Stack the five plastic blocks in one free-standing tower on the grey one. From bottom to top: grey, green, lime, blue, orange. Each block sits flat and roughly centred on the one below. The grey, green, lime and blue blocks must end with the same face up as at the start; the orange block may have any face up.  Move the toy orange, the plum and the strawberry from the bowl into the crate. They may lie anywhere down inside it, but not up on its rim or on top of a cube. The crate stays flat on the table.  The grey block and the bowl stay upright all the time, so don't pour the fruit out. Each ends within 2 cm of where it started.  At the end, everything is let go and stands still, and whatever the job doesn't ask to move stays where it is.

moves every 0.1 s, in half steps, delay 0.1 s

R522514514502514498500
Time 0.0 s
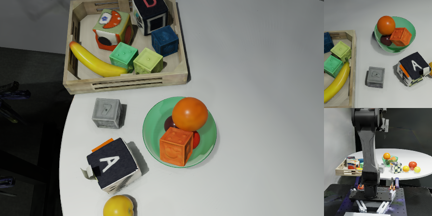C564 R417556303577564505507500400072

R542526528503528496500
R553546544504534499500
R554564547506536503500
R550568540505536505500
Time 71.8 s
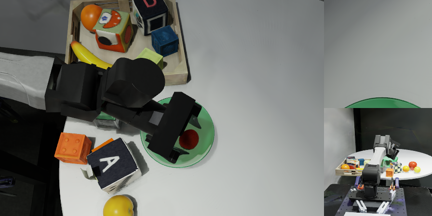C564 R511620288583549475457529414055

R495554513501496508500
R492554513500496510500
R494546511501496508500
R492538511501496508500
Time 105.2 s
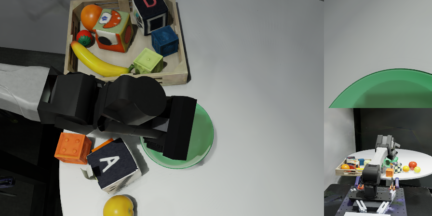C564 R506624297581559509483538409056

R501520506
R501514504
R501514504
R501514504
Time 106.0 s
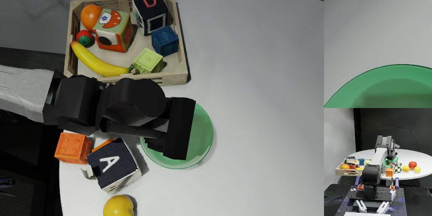C564 R507626298581558509483538409056

R500502502
hold
hold
hold
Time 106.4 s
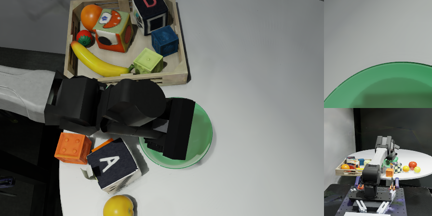C564 R506627298581558509483538409056

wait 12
R500496500502500500495
R500496500502500500495
R500498500500500500490
R500496498500500500490
R500498498500500500495
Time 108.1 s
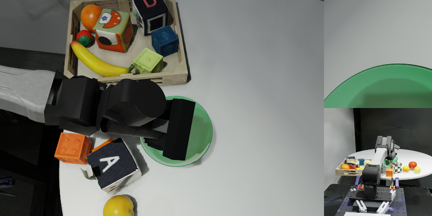C564 R506627298581558509482538409047

R500498498500500500490
R500498498500500500495
R500498498500500500495
R500498498500500500495
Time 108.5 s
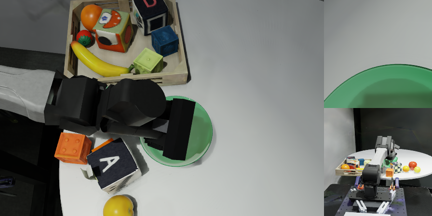C564 R507627298581558509482538409046

R500500498500500500505
hold
hold
hold
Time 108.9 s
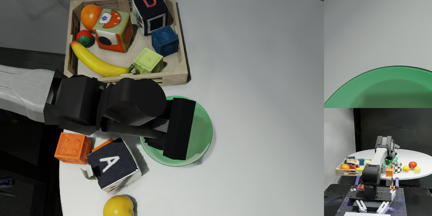C564 R507626298581558509482538409046

hold
hold
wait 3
R504478501500500498500
R508456499499500494500
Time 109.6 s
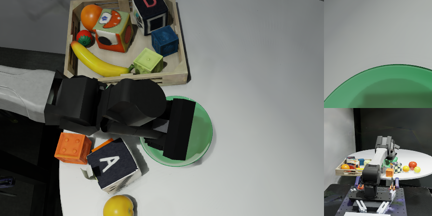C564 R507627298581559509482538409046

R512448500499500492500
R512444500500500490500
R516418499499500486500
R518392499499498482500
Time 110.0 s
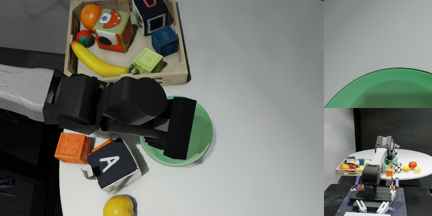C564 R507626298581558509482538409046

R522348492498500475500
R521352494498500475500
R520324491497502473500
R496354511490508490500
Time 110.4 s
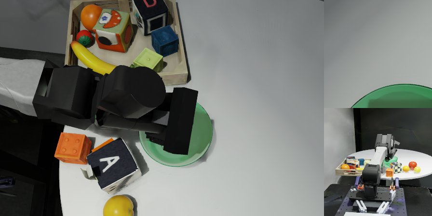C564 R509616298584554509484539409046

R470390531484516509500
R450430552482520519500
R441454577483518523500
R437466578485518524500
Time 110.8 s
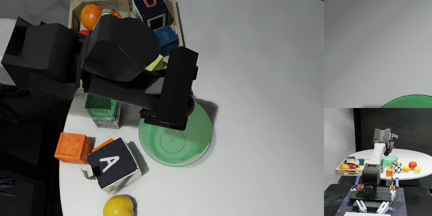C564 R506604302583556501479533408046

R439472566486518522500
R438474551486520520500
R439470546487520518500
R454460526490518510500
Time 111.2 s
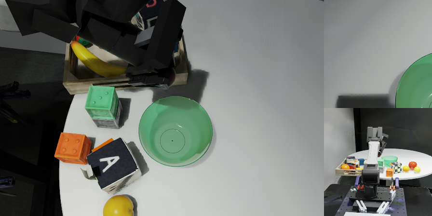C564 R498606319575566494472523407046

R455452532491516506500
R458442541491514502500
R455434557492514499500
R465434544494512497500
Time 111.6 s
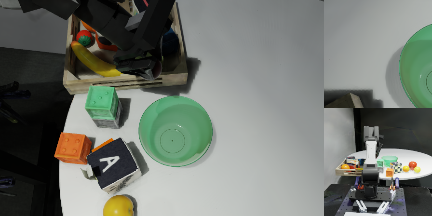C564 R491608325568572486465515407046

R461452546494510499500
R456474541494510501500
R450490540491512504500
R458486529493510503500
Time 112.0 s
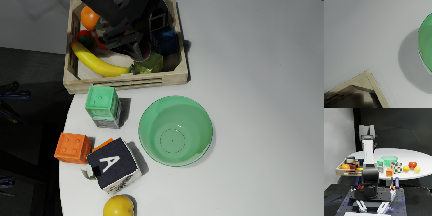C564 R484607336566573483464511407046

R458488531491510504500
R451500534490510508500
R443512532488512512500
R457510523488510510500
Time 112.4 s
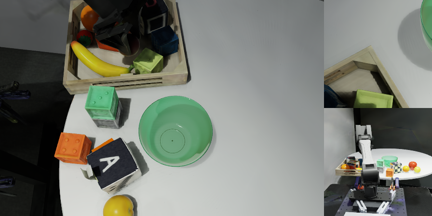C564 R477610343562576478461505408046

R483524517493508505500
R501538506496506501500
R507538497496506501500
R504536491496506501500
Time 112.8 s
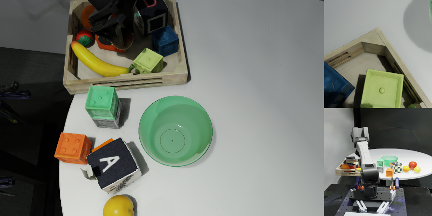C564 R474614348559577476460502408046

R503526492
R502516490
R503516492
R507508495499502494500
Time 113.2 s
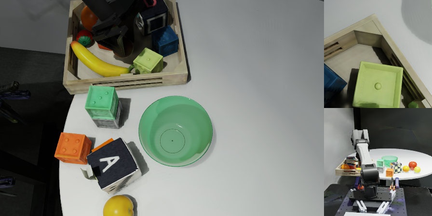C564 R473621348556578474459499409046

R513498496499502492500
R509500496499502494500
R507502495
R505504495
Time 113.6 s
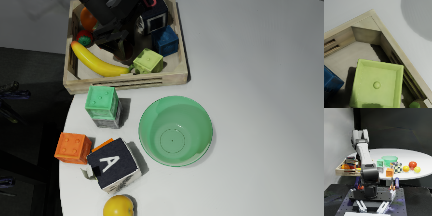C564 R473623348557578473459499409046

R505502495
R505500495
R501498494
R501498494
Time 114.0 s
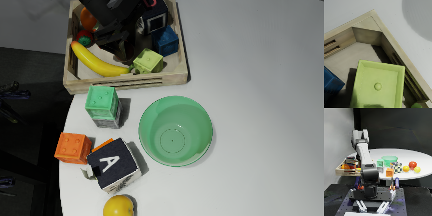C564 R474623348558577473459500409046

R501498494
R501496496
R498494498
R496492497
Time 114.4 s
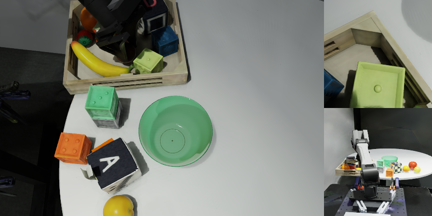C564 R474624347559576473458500409046

R496492497
R496492497
R498492498
R498492498
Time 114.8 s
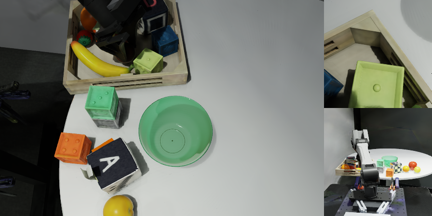C564 R474624347558576473458500409046

R500492500
R498492498
R500492498
R500494500
R502494500
